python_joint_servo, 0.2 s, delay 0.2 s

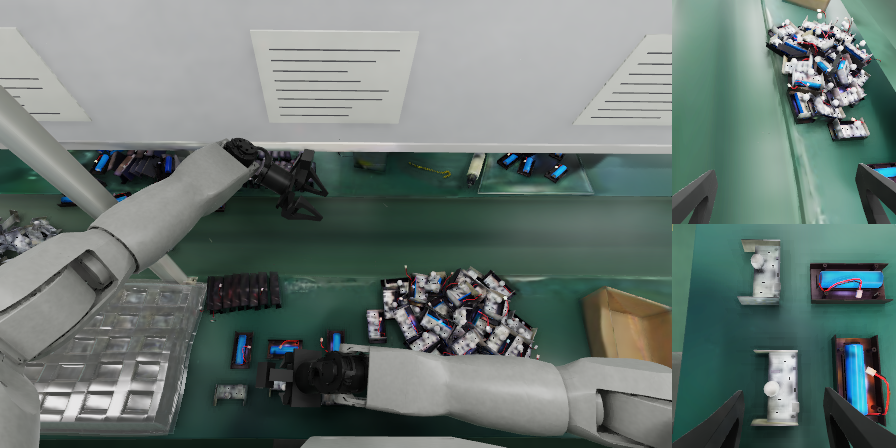R joints -26 -29 89 106 -19 -41 9, 223 163 94, 0 60 -80, 100 0 0, 49. L joints 46 37 -66 -64 36 4 75, 592 92 218, -26 -84 -48, -95 14 28, 89. Torso joints -240. Base. Head 0 60. Camera 163 62 878, 49 -1 -87, 0 -100 1
right.servo_j([-0.456, -0.507, 1.551, 1.843, -0.330, -0.724, 0.163])
right.gripper.move(0.049)
left.servo_j([0.803, 0.640, -1.149, -1.112, 0.622, 0.079, 1.308])
left.gripper.move(0.089)
torso.move(-0.240)
base.move(0.000, 0.000, 0.000)
head.move(0.000, 1.052)

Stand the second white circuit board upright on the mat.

right.servo_j([-0.450, -0.553, 1.536, 1.880, -0.339, -0.682, 0.163])
right.gripper.move(0.050)
left.gripper.move(0.090)
